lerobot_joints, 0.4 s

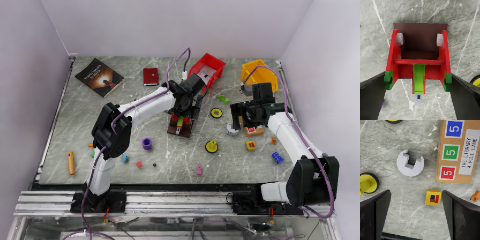R joints 7 76 56 -39 -4 -7, 296 -260 118, 50 14 -85, 26 -97 -1, 80. L joints -46 118 101 -49 -16 -28, 348 -8 101, 47 -10 -88, -23 -97 -2, 90. Camera -200 28 953, 52 -3 -85, 0 -100 3
{"right_j1.pos": 7.1, "right_j2.pos": 75.6, "right_j3.pos": 55.8, "right_j4.pos": -39.4, "right_j5.pos": -4.3, "right_j6.pos": -6.7, "right_grip.pos": 87, "left_j1.pos": -45.7, "left_j2.pos": 118.3, "left_j3.pos": 101.3, "left_j4.pos": -48.8, "left_j5.pos": -16.2, "left_j6.pos": -28.2, "left_grip.pos": 98}

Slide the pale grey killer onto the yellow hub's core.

{"right_j1.pos": 12.9, "right_j2.pos": 81.8, "right_j3.pos": 51.1, "right_j4.pos": -29.3, "right_j5.pos": 2.8, "right_j6.pos": 3.5, "right_grip.pos": 87, "left_j1.pos": -46.7, "left_j2.pos": 115.2, "left_j3.pos": 104.7, "left_j4.pos": -54.8, "left_j5.pos": -16.6, "left_j6.pos": -28.9, "left_grip.pos": 99}
